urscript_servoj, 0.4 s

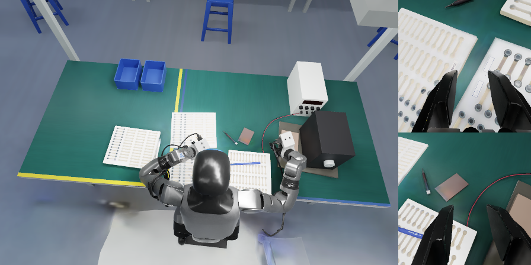R joints -17 -50 -33 -15 16 63 60, 301 -281 171, 73 36 -58, 43 -90 0, 36. L joints -43 50 -35 -34 -50 67 7, 278 39 72, 50 -50 -71, -82 -54 -19, 33. Camera -188 42 1165, 46 2 -89, 9 -100 2
servoj([-0.2992, -0.8781, -0.5808, -0.2531, 0.2856, 1.1079, 1.0391]) # right
rq_move(144) # right
servoj([-0.7453, 0.8709, -0.6160, -0.5867, -0.8719, 1.1648, 0.1151]) # left
rq_move(152) # left

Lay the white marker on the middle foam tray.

rq_move(142) # right
servoj([-0.1435, 1.0133, -0.1180, -0.7842, -0.8592, 1.0534, 0.3966]) # left
rq_move(151) # left
